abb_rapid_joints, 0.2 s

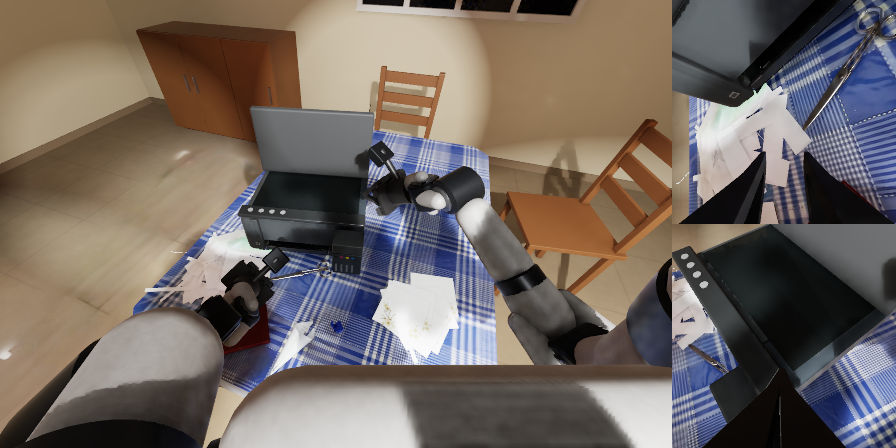R joints -9 21 -19 -123 6 58 -28, 583 -21 243, 56 58 -58, 73 -69 1, 0. L joints 28 58 -5 -139 -1 40 -1, 451 242 99, 77 -4 -64, -49 -69 -54, 28. Torso joints 673. Base. Camera 65 58 666, 70 0 -71, 0 -100 0
T_ROB_R: MoveAbsJ [-8.7,21.0,-19.1,-122.9,6.0,58.4,-28.4], vmax, fine, tool0;
T_ROB_R: g_MoveTo 0.0;
T_ROB_L: MoveAbsJ [28.3,58.2,-4.6,-139.2,-1.1,40.5,-0.6], vmax, fine, tool0;
T_ROB_L: g_MoveTo 27.7;
Set_torso [672.9];
Set_base [0.0,0.0,0.0];

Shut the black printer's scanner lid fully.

T_ROB_R: MoveAbsJ [-9.1,19.5,-17.7,-121.2,6.0,56.5,-28.4], vmax, fine, tool0;
T_ROB_L: MoveAbsJ [26.1,58.7,-7.1,-138.2,-3.7,40.0,-1.3], vmax, fine, tool0;
T_ROB_L: g_MoveTo 19.8;
